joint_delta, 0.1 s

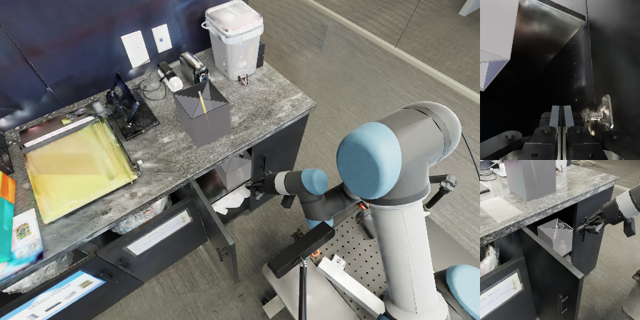R joints -184 -47 129 -213 -65 154, 583 199 -59, 62 38 -68, -53 85 0, 1. Camera 201 475 812, 47 -29 -83, -53 -85 -1

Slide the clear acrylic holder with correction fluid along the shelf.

R500522468498501507499
